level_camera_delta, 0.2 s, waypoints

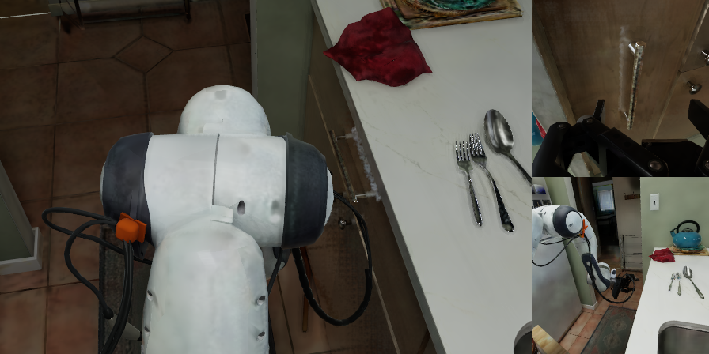R 103 983 788, 75 34 57, -36 93 -9, 88. Camera 858, 0 77 64, 100 0 0

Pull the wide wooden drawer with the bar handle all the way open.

R522518549506495492500
